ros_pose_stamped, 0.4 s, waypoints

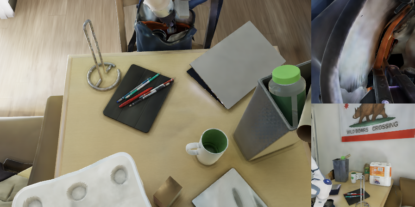R 381 79 -20, -22 32 -92, 97 15 -18, 6. Camera 1281 112 974, -45 -6 -89, -14 99 0
pose: {position: {x: 0.3808, y: 0.0792, z: -0.0203}, orientation: {x: -0.651, y: -0.733, z: -0.050, w: 0.191}}
gripper: {position: 0.0064}

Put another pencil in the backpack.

pose: {position: {x: 0.3875, y: 0.0824, z: -0.0325}, orientation: {x: -0.650, y: -0.731, z: -0.065, w: 0.197}}
gripper: {position: 0.0005}
